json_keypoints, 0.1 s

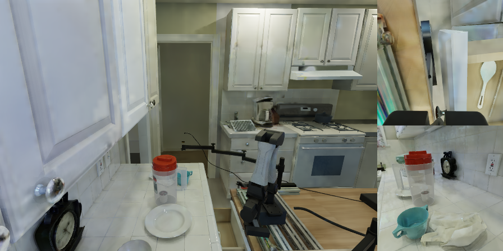R 135 90 135, 9 -2 -100, 99 -13 9, 0. Camera 464 861 871, -6 -96 -26, -100 6 0
{"arm": {"points": [125.1, 91.8, 254.1, 125.6, 90.9, 133.7, 145.3, 88.3, 135.4]}}

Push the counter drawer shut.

{"arm": {"points": [132.2, 89.6, 248.1, 133.8, 89.2, 127.7, 153.6, 86.5, 129.6]}}
